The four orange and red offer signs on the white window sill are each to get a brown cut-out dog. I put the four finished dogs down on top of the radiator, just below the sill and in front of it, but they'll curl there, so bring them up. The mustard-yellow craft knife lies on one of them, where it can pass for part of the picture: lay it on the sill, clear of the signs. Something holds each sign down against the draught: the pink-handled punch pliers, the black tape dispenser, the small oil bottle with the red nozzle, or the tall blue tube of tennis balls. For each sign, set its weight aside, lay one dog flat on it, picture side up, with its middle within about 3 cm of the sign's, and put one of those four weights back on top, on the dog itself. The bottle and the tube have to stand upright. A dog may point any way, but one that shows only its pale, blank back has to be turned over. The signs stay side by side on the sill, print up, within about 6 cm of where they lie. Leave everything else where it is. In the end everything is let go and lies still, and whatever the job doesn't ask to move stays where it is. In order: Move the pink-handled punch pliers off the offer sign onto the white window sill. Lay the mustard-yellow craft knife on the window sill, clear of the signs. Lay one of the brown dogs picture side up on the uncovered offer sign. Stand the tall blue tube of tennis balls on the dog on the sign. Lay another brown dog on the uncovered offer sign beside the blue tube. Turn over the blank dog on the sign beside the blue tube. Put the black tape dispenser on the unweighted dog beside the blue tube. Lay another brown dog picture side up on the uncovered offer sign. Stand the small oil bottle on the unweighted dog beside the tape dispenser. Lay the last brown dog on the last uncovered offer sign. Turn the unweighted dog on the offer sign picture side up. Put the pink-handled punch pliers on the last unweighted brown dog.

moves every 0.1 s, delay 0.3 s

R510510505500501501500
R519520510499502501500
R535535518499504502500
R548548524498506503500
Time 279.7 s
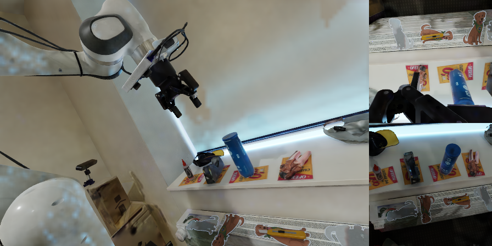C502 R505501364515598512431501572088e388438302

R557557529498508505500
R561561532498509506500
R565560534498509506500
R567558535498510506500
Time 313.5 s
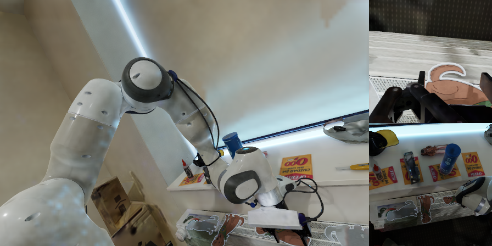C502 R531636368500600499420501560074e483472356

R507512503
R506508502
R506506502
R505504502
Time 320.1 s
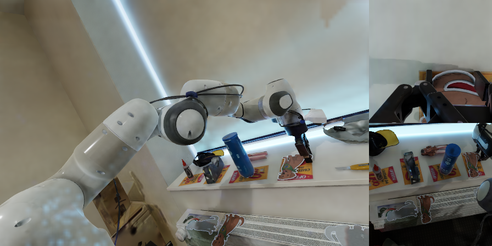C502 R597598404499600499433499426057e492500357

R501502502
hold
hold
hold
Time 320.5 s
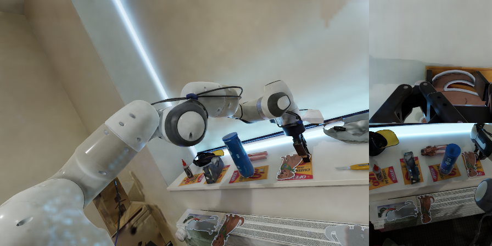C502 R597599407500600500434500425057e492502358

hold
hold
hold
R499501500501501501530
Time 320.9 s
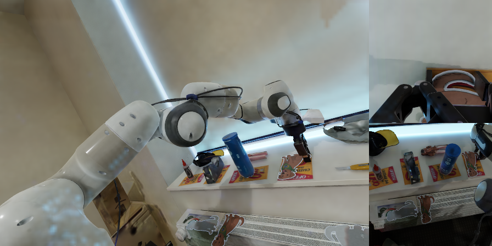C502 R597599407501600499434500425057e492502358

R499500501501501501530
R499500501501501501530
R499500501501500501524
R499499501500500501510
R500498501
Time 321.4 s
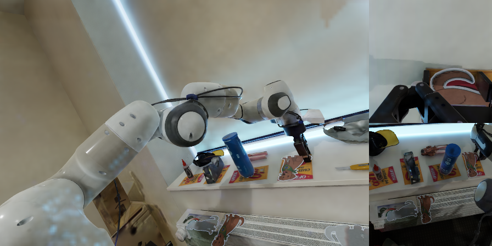C502 R597599406500600499434500425070e492502358

R500498501
hold
hold
hold
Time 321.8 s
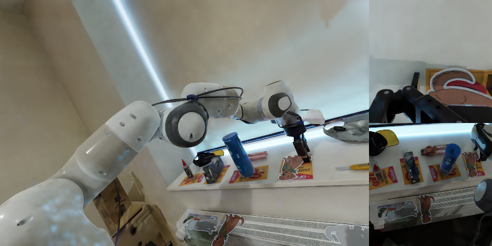C502 R597599407500600500434500425087e492502358

hold
hold
R498486500501501501500
R496471499502501501500
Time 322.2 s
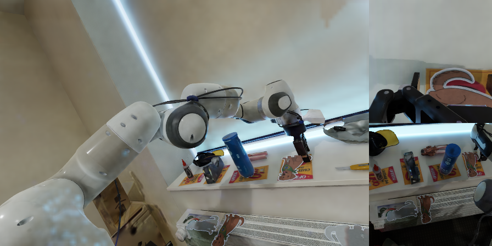C502 R597599407499600500434499425087e492503358

R482451496510504508500
R466433493518507515500
R451421488524508521500
R442415483527509524500
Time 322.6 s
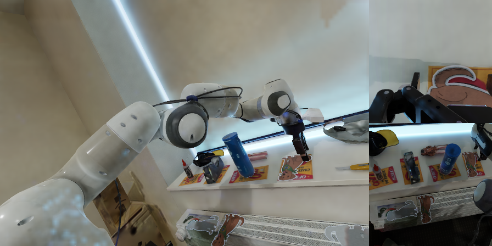C502 R597596408499600501433501425087e492501357

R434416483528509525500
R429421486528509525500
R424428492527509525500
R421434497527510525500
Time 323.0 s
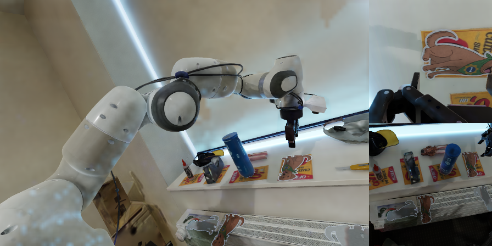C502 R589575407482594528426505433087e492486347

R416446507525510524500
R413456514524509523500
R421478520516507518500
R431496523509505513500
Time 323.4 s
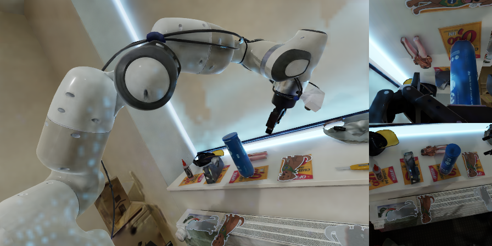C502 R572551407464572560418506443087e487470331

R451506516502503507500
R468509508498503503500
R481506500497503501500
R487504495496503500500
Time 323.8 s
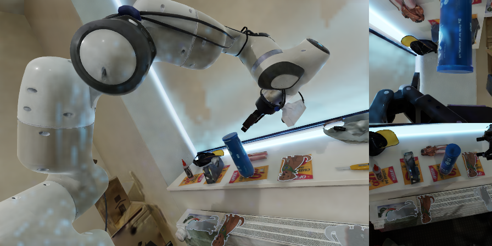C502 R554541414456549575414502449087e481461324

R490503494496502499500
R490503494496502499500
R488503495497501500500
R487504497
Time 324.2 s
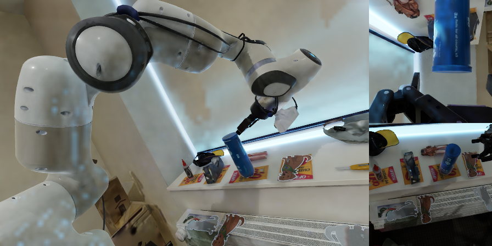C502 R551542416456547576414501449087e480459324

R488506499
R491507501
R496505502
R500502502
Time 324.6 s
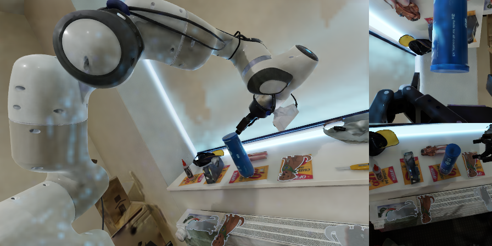C502 R549541414458550576413501451087e478457323

R502500501
R503499501
R503499501
R503499501
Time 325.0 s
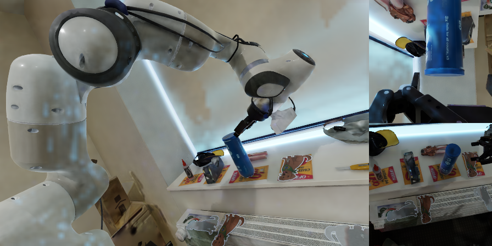C502 R547543414457550575413500450087e477456323

R503499501
R503499501
R503500501
R502500501
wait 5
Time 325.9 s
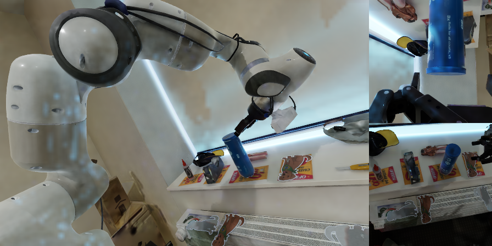C502 R548543414457550575413500451087e477456323

hold
hold
hold
hold
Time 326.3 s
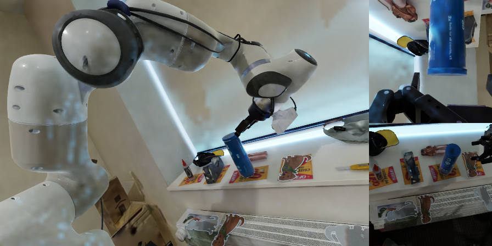C502 R548543415457549576413500451087e478457323

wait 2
R494508509
R488515519
R483522528
R481527534
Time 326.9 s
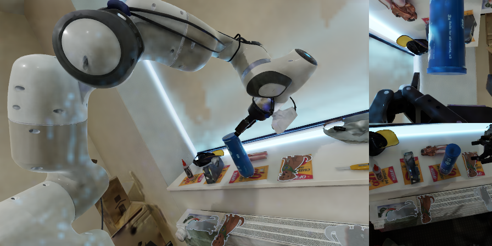C502 R548543415457549576413500450087e478457324

R480528535
R481526533
R485522526
R488518520499503499500
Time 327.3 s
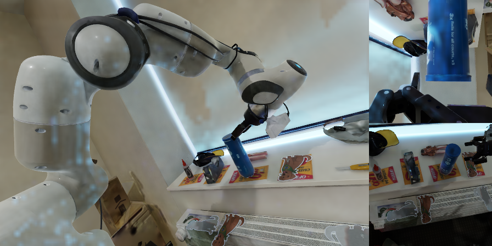C502 R543548423455549575414499449087e479458326

R492514515499503499500
R493512511500503499500
R496508507
R498506503
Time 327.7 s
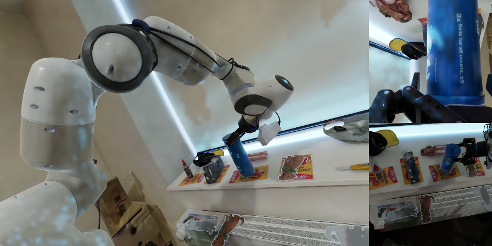C502 R538554431455549574414499449087e480459330

R499505501
R500504500
R500504500
R499503500
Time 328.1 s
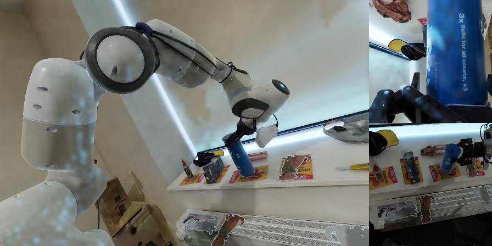C502 R537555434455549575414499449087e480459330

R498501499
hold
R499498498
R500497498
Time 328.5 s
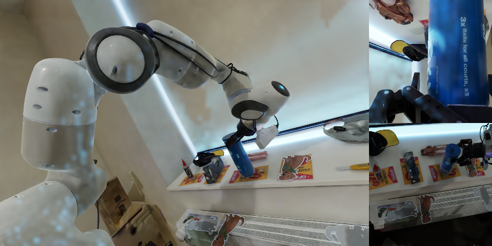C502 R537556434457549575413499451087e480459330

R500497498
R500498498
R499498498
R498499499
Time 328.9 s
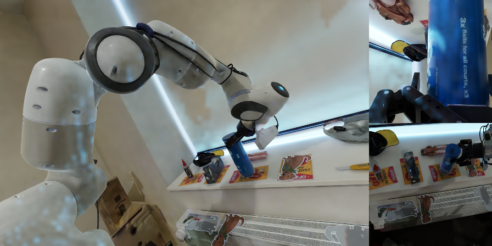C502 R537557434457549576413499451087e480459330

R498499499
hold
hold
hold
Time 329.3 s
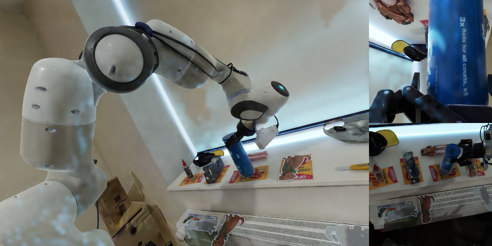C502 R537556434457549576413500451087e480459330

hold
hold
R501501500500500500460
R501501500500500500460
R501501500500500500460
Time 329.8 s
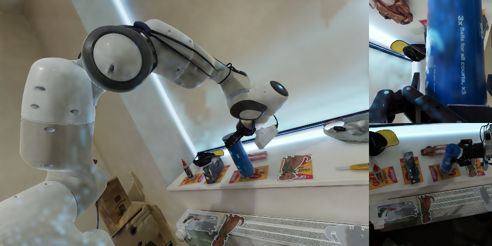C502 R537556434457550575413500451087e479459330

R501501500500500500460
R501501500500500500460
R501501500500500500460
hold
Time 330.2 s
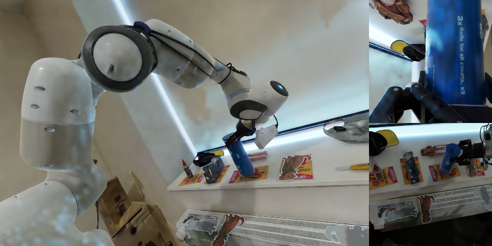C502 R537556434457550575413500451073e479458330

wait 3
R502488500
R504475499
R520464491500503500490
R536455483500506500490
R550452475500508501490
R558454471500510502490
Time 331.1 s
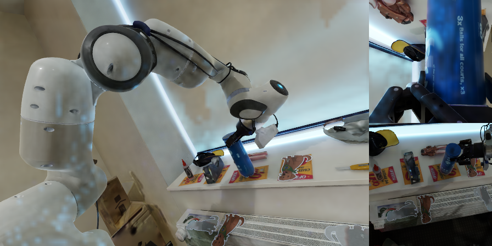C502 R538555433458550576413500451073e479458330

R562460470500510503490
R563465471500510503490
R564477473501510503490
R566489474501510504490
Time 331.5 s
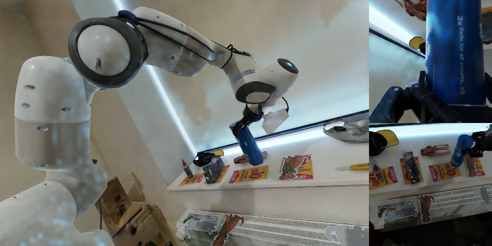C502 R552543426466551579409502459073e478456328

R558512479502508504490
R549530484502506504490
R532540493501503504490
R519542500500501504490
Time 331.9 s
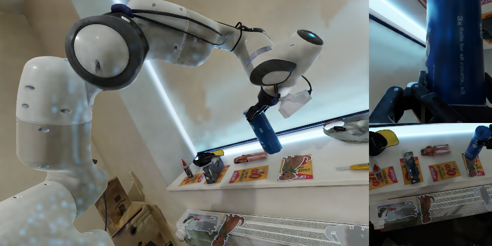C502 R571536416476552582404503471073e480459326

R511532505
R507522506
R506514505
R506511503
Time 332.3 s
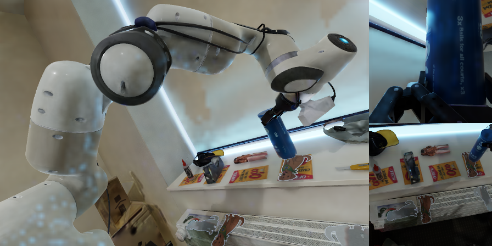C502 R579546411479549584403500476073e486468324

R506512502
R505514502
R505515502
R505516503
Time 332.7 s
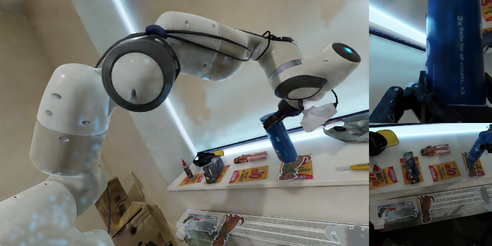C502 R580550412479549585403499476073e488472325

R505513503
R505510503
R505507502
R505505502
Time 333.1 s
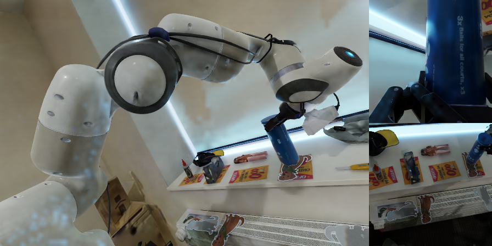C502 R580553412479549584403499476073e488473325

R505503502
R503502502
R501501502
hold
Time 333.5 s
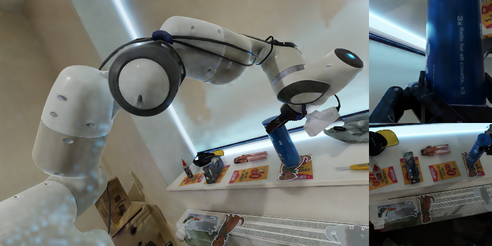C502 R580555412478550584403500475073e489474325

hold
R498501500
R498501499
R498501499
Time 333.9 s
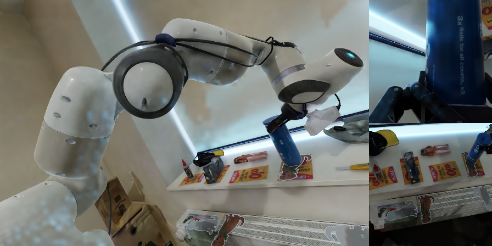C502 R581555413479550584403500475073e490475326

R498501499
R498501499
R497501499
R497501499
R497501499500500500515
R497501499500500500515
R498501499500500500515
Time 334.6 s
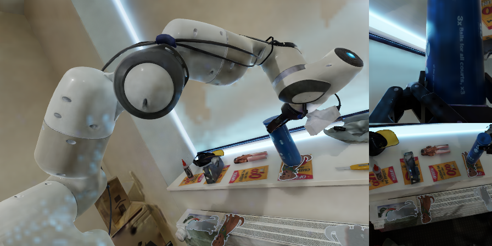C502 R582555413478550584403500475073e490475326

R498501500500500500511
hold
R500497500
R501496499
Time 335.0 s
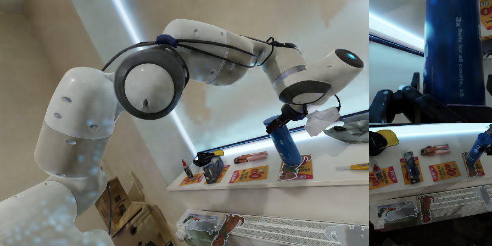C502 R581556413478550583403499475088e490476326

R501497499
R501498499
R500498500
hold
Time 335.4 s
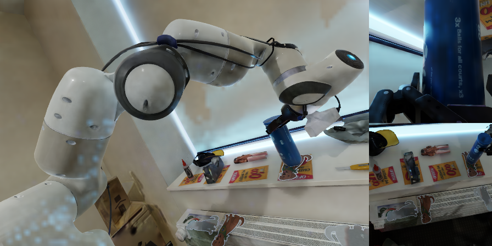C502 R581556413478550584403499475088e490476326

R503491488
R506484475
R507480451497502500500
R505478431494504502500
R492500422487510504500
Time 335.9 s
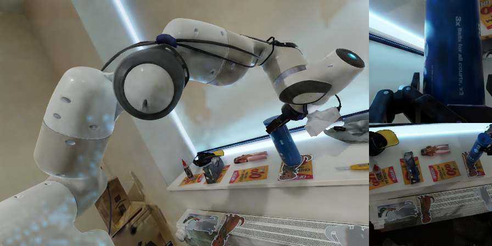C502 R582555412478550584403500475088e489475325

R479523422480515506500
R467547431474519508500
R462561439471522508500
R461568446470522508500
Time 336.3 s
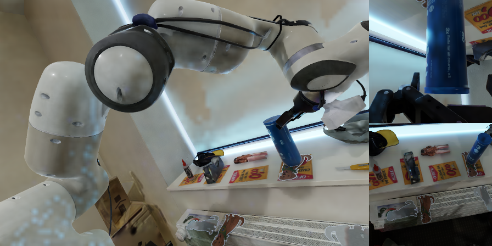C502 R584552390485556581401497484088e485468319

R463569447470522507500
R466569448470522507500
R469568448470523507500
R472568449471523507500
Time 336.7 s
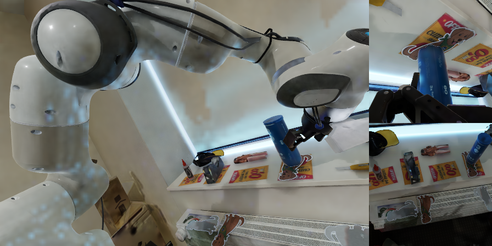C502 R576570374495574568401488505088e479459319

R474567449471523507500
R476567450472522506500
R479569450472522506500
R482573453473521505500
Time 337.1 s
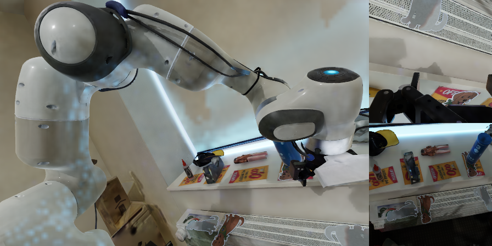C502 R565595355502592539408487536088e478457326

R485576454474520505500
R492569465480515503500
R499562474485510502500
R508540485491505500500
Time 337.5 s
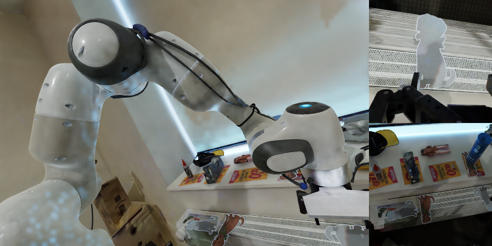C502 R557612342501599516418492556088e481461334

R514522490495502499500
R516507494497501499500
R515500495
R513498496
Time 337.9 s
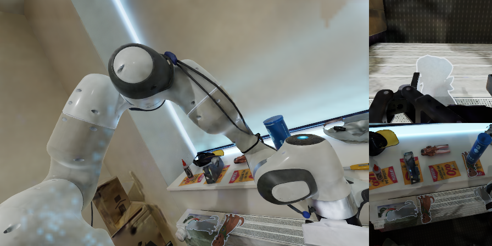C502 R552629336499600502425497566088e487471341

R510500497
R507501498
R504503500
R502503501
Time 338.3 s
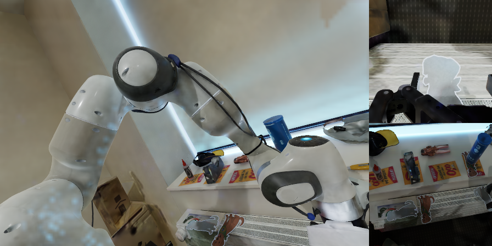C502 R555630334500600501425499567088e488473342

R500503500
R500502500
hold
hold
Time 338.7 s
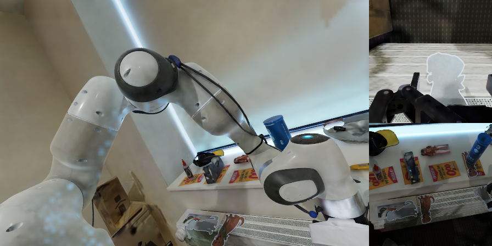C502 R556630334500600500425500566088e488474343

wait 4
R500510500500499500490
R502521499500499500490
R502527499500499500491
R503531500
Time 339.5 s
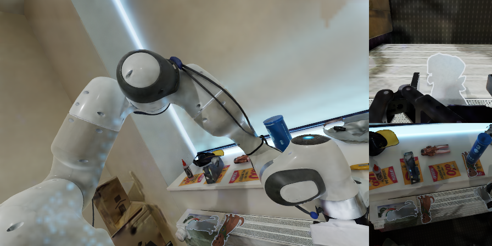C502 R556631334499600500425500566088e488475343

R504527500
R505521501
R506516501
R506513501501500497500
